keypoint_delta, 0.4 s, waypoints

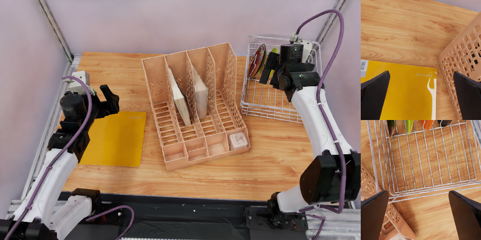R 327 700 581, 27 62 74, 93 3 -37, 84. L -269 716 523, 7 30 95, 97 -24 0, 84. Camera 953, -1 85 52, 100 2 0

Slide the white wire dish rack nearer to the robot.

R579592568451574402461567434
